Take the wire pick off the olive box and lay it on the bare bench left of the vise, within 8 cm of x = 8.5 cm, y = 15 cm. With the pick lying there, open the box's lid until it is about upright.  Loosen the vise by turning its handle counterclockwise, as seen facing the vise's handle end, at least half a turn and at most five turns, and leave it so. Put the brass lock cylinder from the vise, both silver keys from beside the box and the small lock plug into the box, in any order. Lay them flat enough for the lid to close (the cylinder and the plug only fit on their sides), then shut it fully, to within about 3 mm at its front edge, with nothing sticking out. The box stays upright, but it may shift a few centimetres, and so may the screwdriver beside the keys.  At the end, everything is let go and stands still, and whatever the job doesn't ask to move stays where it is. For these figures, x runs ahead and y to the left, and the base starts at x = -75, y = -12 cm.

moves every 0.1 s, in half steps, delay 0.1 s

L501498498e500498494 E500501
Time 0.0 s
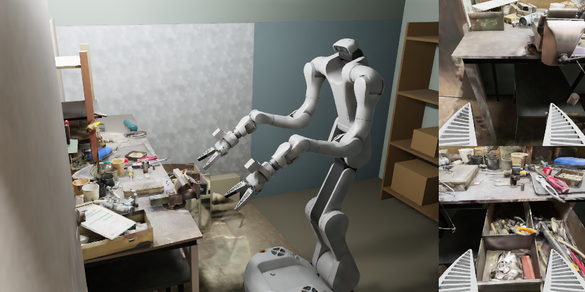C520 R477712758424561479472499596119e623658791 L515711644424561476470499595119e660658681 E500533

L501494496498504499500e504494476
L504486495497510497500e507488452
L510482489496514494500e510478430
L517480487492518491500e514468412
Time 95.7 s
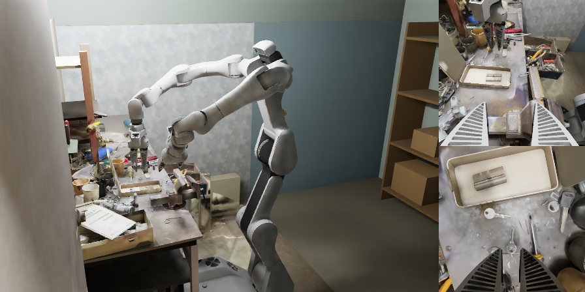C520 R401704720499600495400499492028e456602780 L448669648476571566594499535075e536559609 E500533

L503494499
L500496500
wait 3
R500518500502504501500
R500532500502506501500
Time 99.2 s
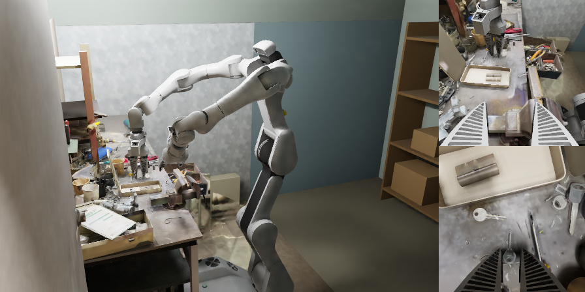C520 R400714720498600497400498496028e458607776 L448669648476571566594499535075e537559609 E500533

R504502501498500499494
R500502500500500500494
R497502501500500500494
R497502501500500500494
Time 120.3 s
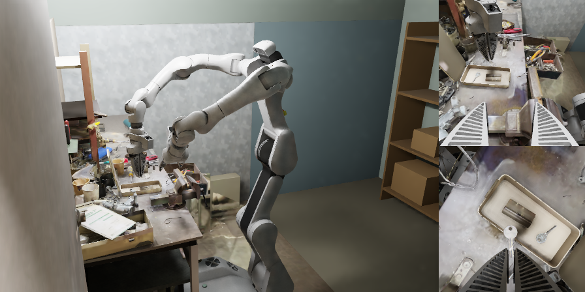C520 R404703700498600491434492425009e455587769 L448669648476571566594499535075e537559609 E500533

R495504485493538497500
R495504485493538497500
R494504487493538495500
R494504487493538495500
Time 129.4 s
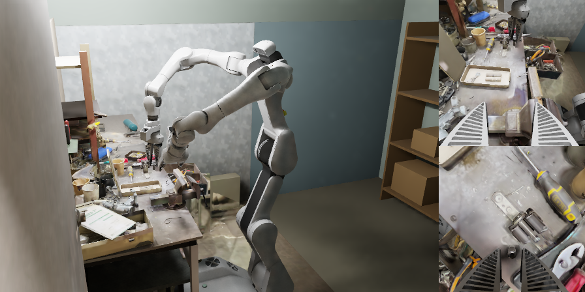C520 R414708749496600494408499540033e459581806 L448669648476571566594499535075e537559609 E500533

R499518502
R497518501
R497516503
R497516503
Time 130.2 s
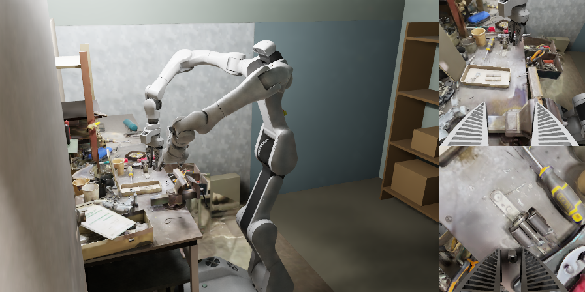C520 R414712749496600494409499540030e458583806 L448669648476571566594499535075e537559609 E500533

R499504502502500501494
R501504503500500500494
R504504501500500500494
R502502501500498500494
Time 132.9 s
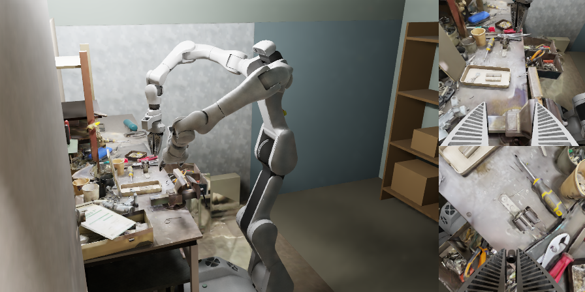C520 R416693750496600494408499540016e462574813 L448669648476571566594499535075e537559609 E500533

hold
R500496487490498505500
R500492472480498507500
R494488459470498512500
R493488455467498515500
R489492443465498515500
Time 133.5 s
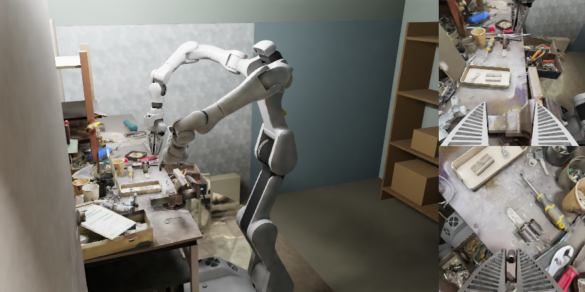C520 R417691744491597479408500538016e466576820 L448669648476571566594499535075e537559609 E500533

R483496432467496513500
R490504452478498507500
R492514454483498504500
R481516442483498506500
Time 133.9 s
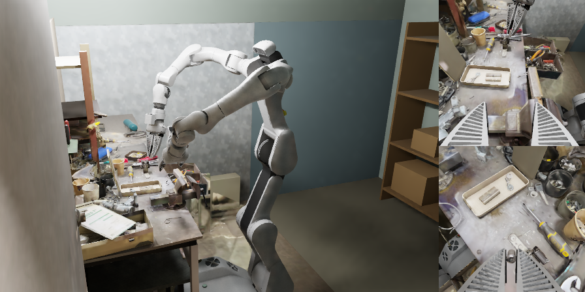C520 R414690731484590459407500537016e471581827 L448669648476571566594499535075e537559609 E500533

R474518433482498508500
R483516459490498505500
R485516460490498505500
R475516441487498506500
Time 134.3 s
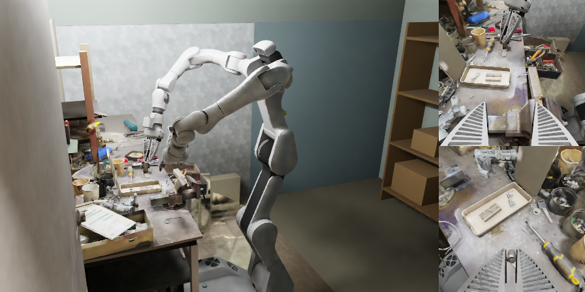C520 R410691721481584450407500536016e470584825 L448669648476571566594499535075e537559609 E500533

R474520433485498507500
R488518459490498503500
R488518459490498503500
R477516442487498506500
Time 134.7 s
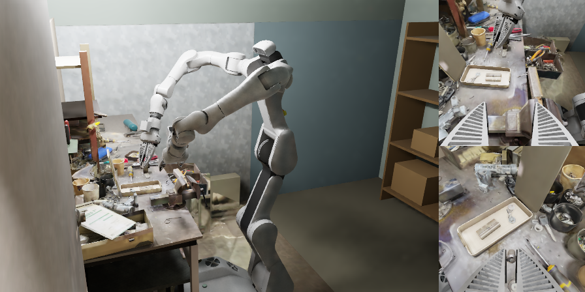C520 R406693711479580443406500535016e467587821 L448669648476571566594499535075e537559609 E500533

R477520431485498507500
R490518458490498503500
R490518458490498503500
R479516441487498506500
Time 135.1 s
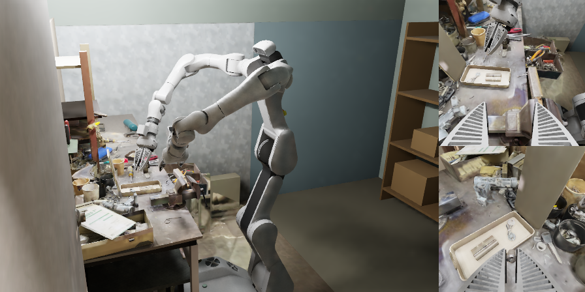C520 R402695701477574437406500535016e465592816 L448669648476571566594499535075e537559609 E500533

R478522432485498507500
R490520458490498503500
R491528460490498503500
R485528449490498505500
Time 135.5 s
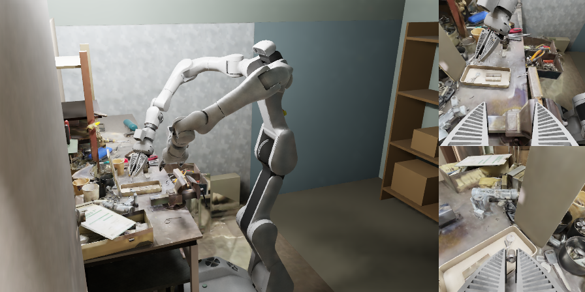C520 R397697689474566430406499534016e463599810 L448669648476571566594499535075e537559609 E500533

R490534452490496503500
R494528459492496504500
R498530476
R503532486
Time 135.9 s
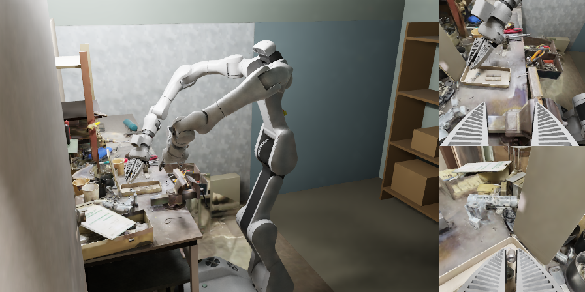C520 R394702682473562426406499533016e462605804 L448669648476571566594499535075e537559609 E500533

R503530493
R503524493
R503520493
R503516493
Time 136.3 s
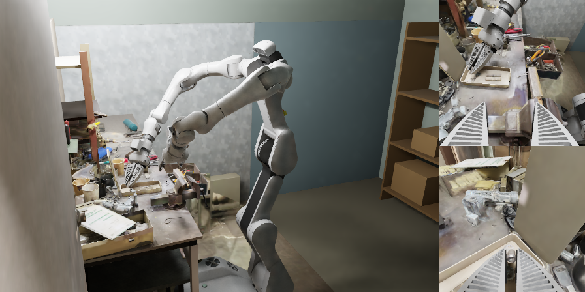C520 R394706681473562426406499533016e462608801 L448669648476571566594499535075e537559609 E500533

R504514495
R502514494
R502514494
R504512495
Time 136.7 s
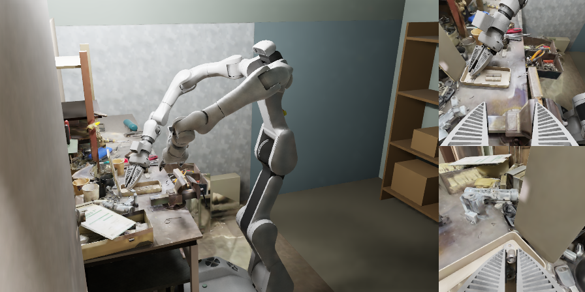C520 R394709680473562426406499533016e462610800 L448669648476571566594499535075e537559609 E500533

R503508497498498499514
R503504497498498499511
R503504497499500502507
R503504497
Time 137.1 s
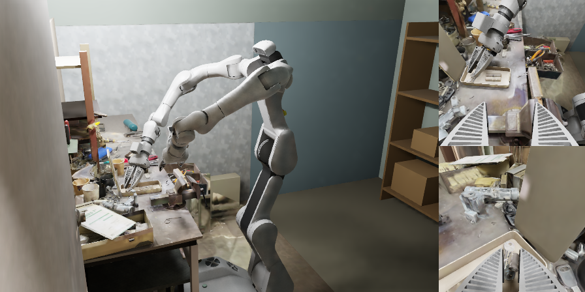C520 R394709680473562426406499533025e462610800 L448669648476571566594499535075e537559609 E500533

R505504498
R502504501
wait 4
R500468511
R500436522
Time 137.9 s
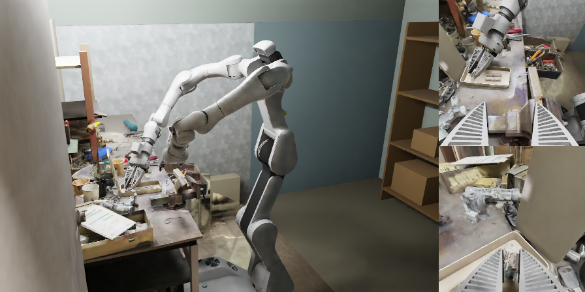C520 R395709680474561425405499533025e463610801 L448669648476571566594499535075e537559609 E500533

R481416538498488512513
R471418549493478523513
R466426551490476526508
R464434551489476528500
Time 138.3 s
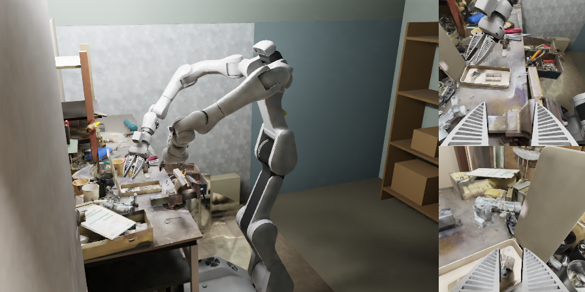C520 R393693688477555420403489520036e464604809 L448669648476571566594499535075e537559609 E500533

R464440551491474529500
R468446552491474529500
R459450540490482515500
R449454528489490502500
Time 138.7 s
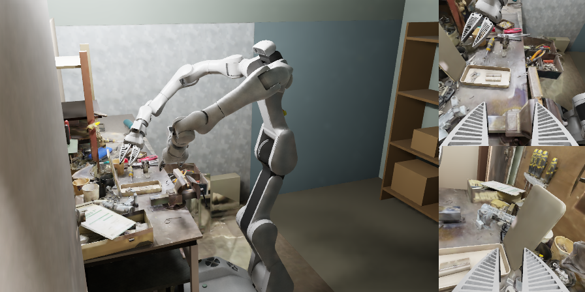C520 R386682697483546413404472504036e465605810 L448669648476571566594499535075e537559609 E500533

R454474504492502488500
R468498488494508481500
R478504483497508480500
R483506487497508484500
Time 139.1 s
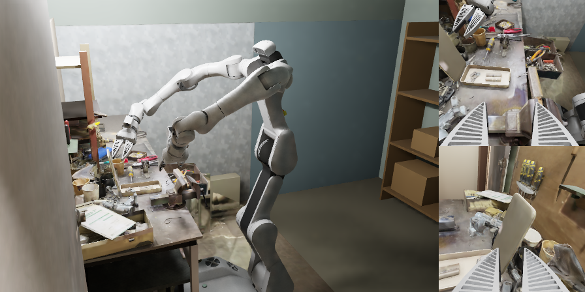C520 R379678697485543411402481507036e464610805 L448669648476571566594499535075e537559609 E500533

R485502490499508487500
R486502491498506489500
R486498491497504490500
R490500492499504491500
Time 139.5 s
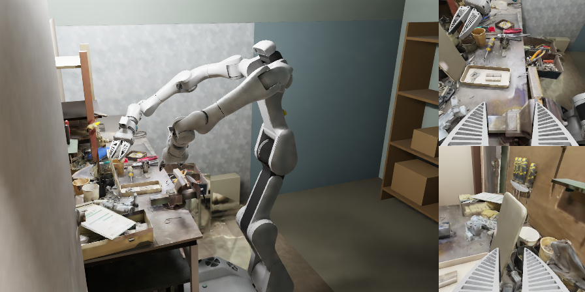C520 R376678695486543411401489511036e463611800 L448669648476571566594499535075e537559609 E500533

R490500492499506491500
R488496491497506490500
R489494494498504493500
R495500496
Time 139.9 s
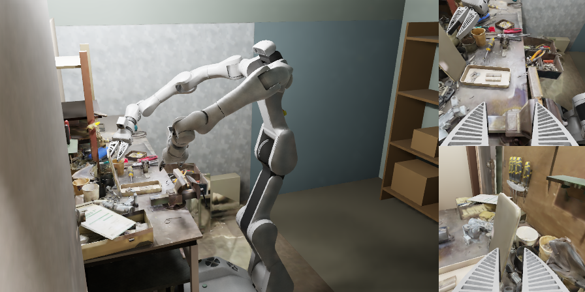C520 R375678694485544411401494513036e463612798 L448669648476571566594499535075e537559609 E500533

R496498499
R496496499
R496496499
R499496497
